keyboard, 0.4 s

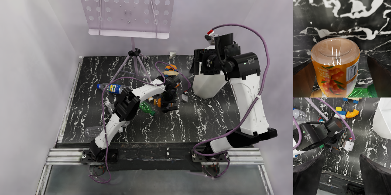R 222 565 480, -24 69 68, 97 18 17, 66. L 108 929 493, 30 95 -8, -11 -5 -99, 93. Camera 950, -2 86 51, 100 2 0

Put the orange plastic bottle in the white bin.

L> r1 s1
